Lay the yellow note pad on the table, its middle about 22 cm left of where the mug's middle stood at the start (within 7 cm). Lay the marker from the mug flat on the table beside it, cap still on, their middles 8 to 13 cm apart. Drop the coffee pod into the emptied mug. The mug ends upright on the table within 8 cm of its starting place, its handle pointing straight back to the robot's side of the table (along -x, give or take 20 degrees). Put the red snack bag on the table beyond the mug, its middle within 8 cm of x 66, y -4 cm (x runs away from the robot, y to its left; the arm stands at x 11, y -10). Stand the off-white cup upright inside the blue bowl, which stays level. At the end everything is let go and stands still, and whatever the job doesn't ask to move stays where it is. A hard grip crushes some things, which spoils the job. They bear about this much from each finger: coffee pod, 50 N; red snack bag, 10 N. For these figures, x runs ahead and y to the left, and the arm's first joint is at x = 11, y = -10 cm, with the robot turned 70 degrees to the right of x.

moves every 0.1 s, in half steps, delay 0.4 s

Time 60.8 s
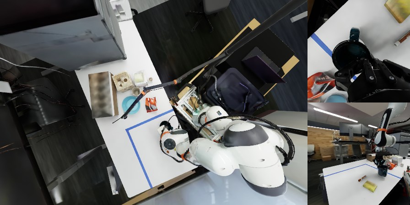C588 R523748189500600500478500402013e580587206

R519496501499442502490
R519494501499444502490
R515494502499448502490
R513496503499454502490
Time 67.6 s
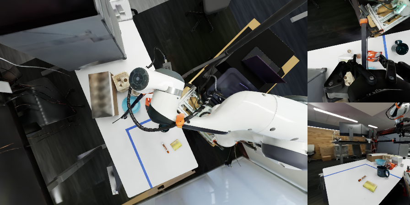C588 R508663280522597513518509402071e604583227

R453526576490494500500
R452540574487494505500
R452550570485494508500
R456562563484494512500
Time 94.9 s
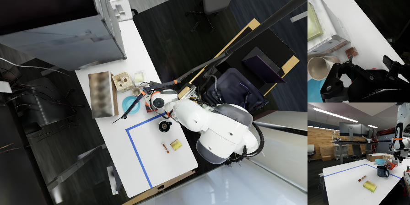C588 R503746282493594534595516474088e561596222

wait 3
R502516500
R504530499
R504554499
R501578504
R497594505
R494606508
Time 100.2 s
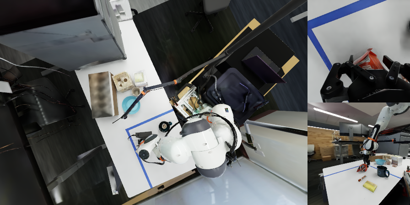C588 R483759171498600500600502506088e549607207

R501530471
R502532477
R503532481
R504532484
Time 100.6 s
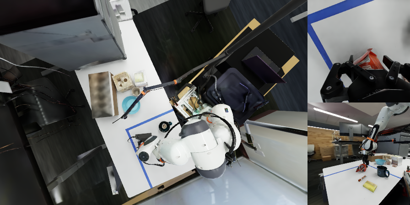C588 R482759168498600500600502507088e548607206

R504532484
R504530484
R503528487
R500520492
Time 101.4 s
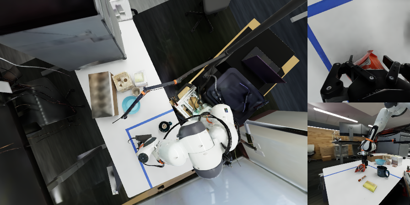C588 R483762164500600500600500506088e546610205

R500494502
R502494501
R502494501
R502494501
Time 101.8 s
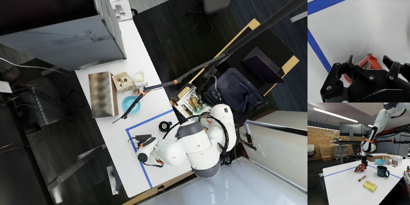C588 R482764164501600500600499505088e545611204

R503494503
R503494503
R503494503
R503496503
R505498503
R505498503
R506500500
R504500501
hold
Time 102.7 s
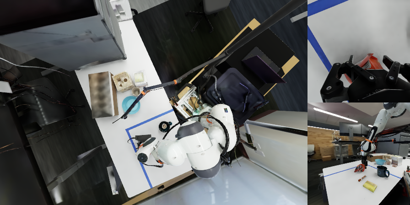C588 R482763164501600501600499505088e545611204

hold
hold
hold
hold
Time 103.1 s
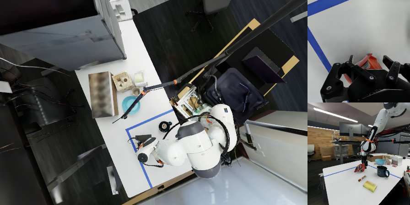C588 R483763164501600501600499505088e546611204

R500498515
R497494530
R495488555500498502500
R494484576500496502500
R494480590507494504500
R493478595512492505500
R493476595520488507500
R492476593527486510500
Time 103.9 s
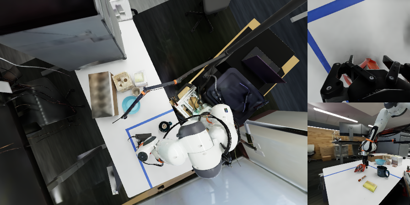C588 R482763169501600502600499505088e546609205

R494476592533486510460
R496476590537488509460
R493474588537488509460
R491474589537490509465
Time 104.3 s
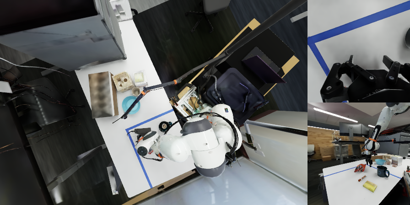C588 R481760184499600508600501507088e549606207

R486476592537490507475
R482476593535490508485
R478478592534490506495
R474478593534492506500
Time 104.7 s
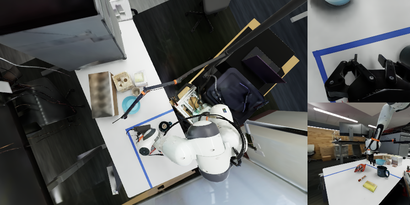C588 R480756198494597525599503514061e553603205

R467478591532492504500
R460476588532492504500
R454476588532490504500
R450478587534490504500
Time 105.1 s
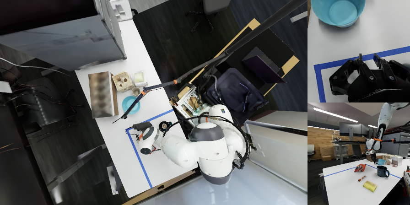C588 R479753212490591541598502519040e554602203

R448482587532490502500
R443486586532490502500
R441490587531490500500
R439492587532490498500
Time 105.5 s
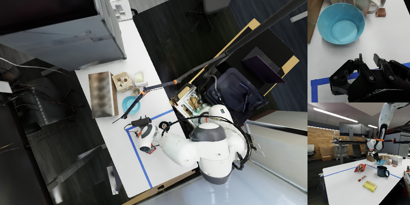C588 R476748225489584553598499522040e555602203

R437494586532490498500
R433494587532488496500
R431494587532486494500
R431492587532486494500
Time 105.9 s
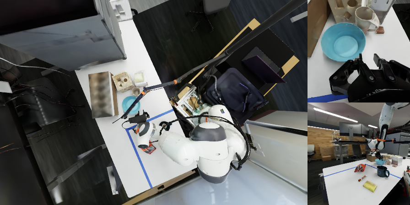C588 R471743239488576564597496524040e554603203

R432494583529488493500
R436496576527488493500
R441500562525488494500
R448504554521488495500
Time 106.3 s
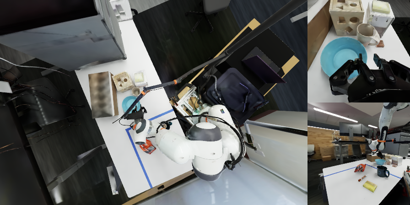C588 R466739251488567573597491524040e550606203

R452506545519490493500
R456508540515490494500
R459508533513490495500
R462510530513492495500
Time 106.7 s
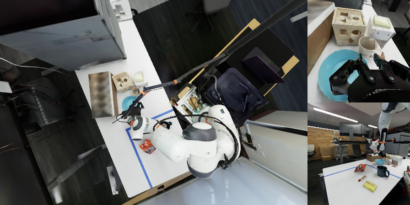C588 R461736261488560579596487525040e547609203

R465512525511492495500
R467514525509492496500
R467514525510492498500
R466512529510492498500
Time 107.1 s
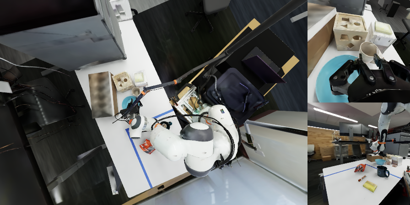C588 R458735266488556582595484525040e545611203

R467512525509492496500
R470514520509492496500
R473516515507492496500
R474516513507492496500
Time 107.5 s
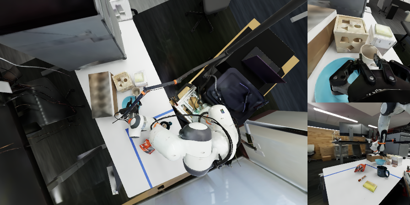C588 R457734268488554583595483525040e544612203

R476516512505492497500
R476516512505492497500
R480516509504494499500
R484516504
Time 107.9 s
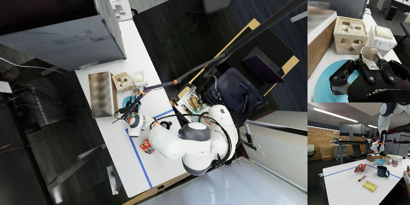C588 R456734269488553584595482525040e544613203

R489510499
R495504497
hold
R501498498
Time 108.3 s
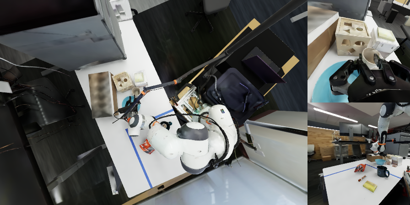C588 R454735271487551585594480527040e542615203

R504498499
R504498499
R504498499
R504498499
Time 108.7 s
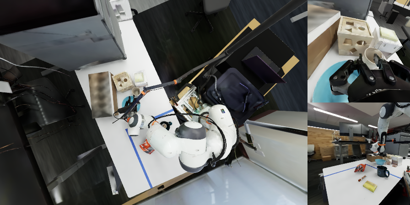C588 R452736271486551585594480528040e541617203

R503498497
R503498497
R503498497
R504498499
R504498499
R504498499
R506498499
R506500499
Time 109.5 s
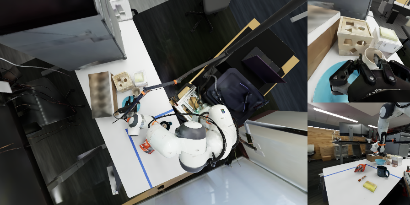C588 R452736271486551585594480527040e541616203

R506500499
hold
hold
hold
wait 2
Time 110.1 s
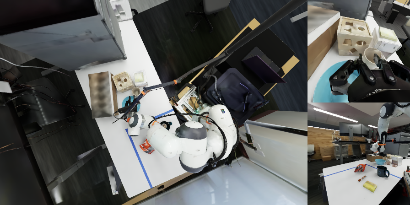C588 R453736271486551585594481527040e541616203

R498510507
R497520513
R494536526
R491548539
R489552548
R482550552
R475540548
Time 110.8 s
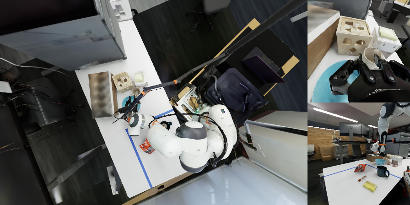C588 R453736271486551585594481528040e541616204

R471534542
R470528536
R472524530
R475518523504498501488
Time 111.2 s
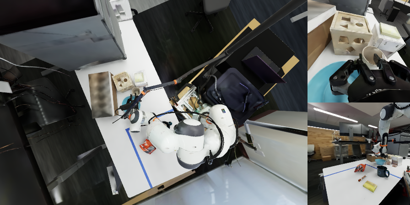C588 R455742276487553584594481527040e539618206

R475514516504498501488
R476512512504498501490
R478510512
R480510511
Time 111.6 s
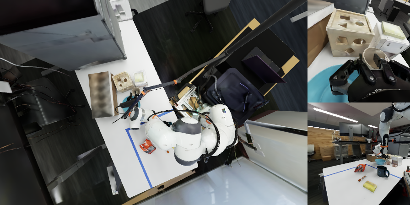C588 R454745280487553584594481527040e537621208

R480510511
R482510511
R487508507
R492506502
